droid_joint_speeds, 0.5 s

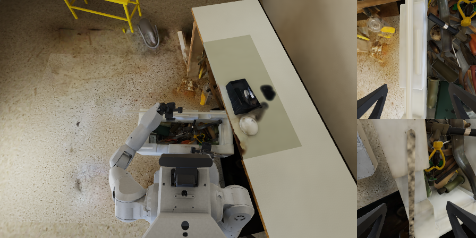R joints 32 -3 10 131 97 -19 80, 304 -179 321, 34 -7 -94, 92 -18 35, 89. L joints 25 28 -36 -95 -31 30 73, 584 49 370, 17 -43 -89, -98 1 -20, 89. Camera 78 27 1611, 35 -1 -94, 0 -100 1

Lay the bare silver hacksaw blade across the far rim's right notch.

[0.02, 0.01, 0.02, -0.08, -0.01, -0.06, -0.10, 0.59, 0.00, 0.00, 0.00, 0.00, 0.00, 0.00, 0.00, 0.00]
